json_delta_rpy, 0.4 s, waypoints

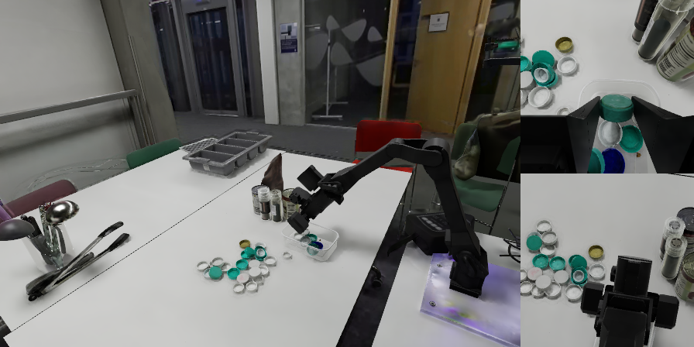R 494 20 82, 62 2 -78, 2 -100 -1, 34. Camera 85 736 659, 55 -72 -42, -81 -58 -7

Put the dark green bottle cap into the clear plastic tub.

{"arm": {"position": {"x": 10.4, "y": -0.3, "z": -34.4}, "rotation": {"roll": 0.2, "pitch": 0.2, "yaw": 0.0}, "grip": 0.34}}
